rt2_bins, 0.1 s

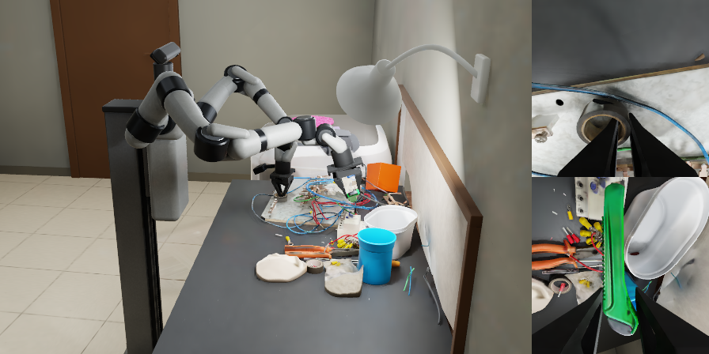R 577 -171 186, 30 -4 -95, 95 6 30, 35. L 341 217 14, -1 0 -100, 25 97 0, 12. Camera 504 -1747 803, -11 93 -34, 99 11 0

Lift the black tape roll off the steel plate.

0 145 130 130 121 123 137 255 129 128 129 127 127 130 255
